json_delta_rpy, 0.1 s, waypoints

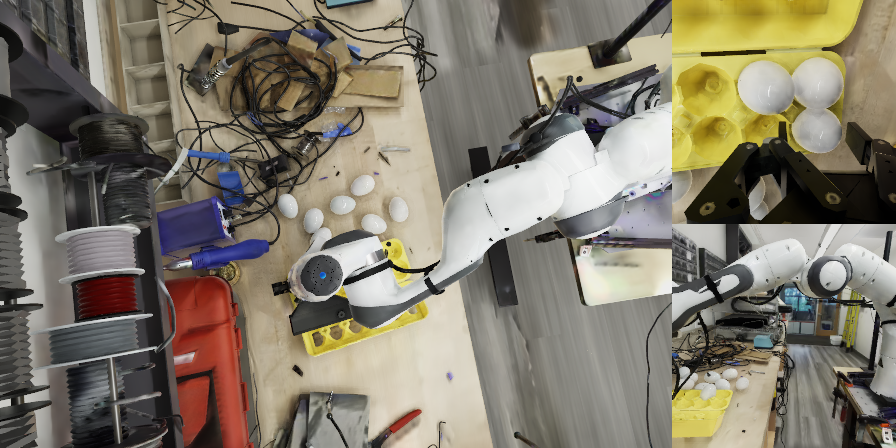R 820 155 50, 17 -3 -98, 98 10 17, 60. Camera 749 219 1263, -3 -15 -99, -99 17 0

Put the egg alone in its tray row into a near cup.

{"arm": {"position": {"x": -0.5, "y": -0.2, "z": 1.8}, "rotation": {"roll": -0.2, "pitch": 0.2, "yaw": -0.2}, "grip": 0.34}}
